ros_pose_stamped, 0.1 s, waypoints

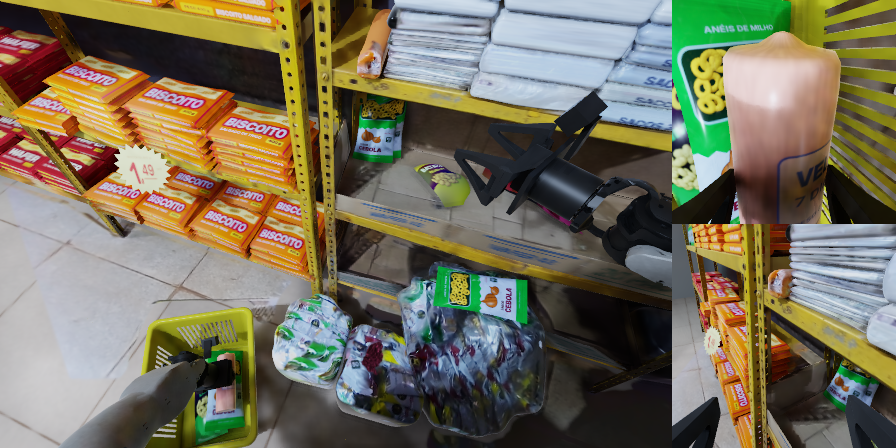R 525 -138 885, 75 66 -3, 66 -75 0, 75. L 382 385 129, 10 -17 -98, 17 -97 18, 54. Base. Camera 164 59 1182, 60 0 -80, 0 -100 0
right_pose: {position: {x: 0.5246, y: -0.1383, z: 0.8847}, orientation: {x: -0.672, y: -0.254, z: -0.650, w: 0.247}}
right_gripper: {position: 0.0753}
left_pose: {position: {x: 0.3819, y: 0.3854, z: 0.1287}, orientation: {x: 0.991, y: 0.092, z: 0.043, w: 0.087}}
left_gripper: {position: 0.0540}
base: {forward: 0.0000, left: 0.0000, turn_left: 0.000}

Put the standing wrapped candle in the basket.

right_pose: {position: {x: 0.5237, y: -0.1393, z: 0.8851}, orientation: {x: -0.671, y: -0.254, z: -0.651, w: 0.248}}
right_gripper: {position: 0.0769}
left_pose: {position: {x: 0.3819, y: 0.3814, z: 0.1127}, orientation: {x: 0.991, y: 0.095, z: 0.041, w: 0.088}}
left_gripper: {position: 0.0432}
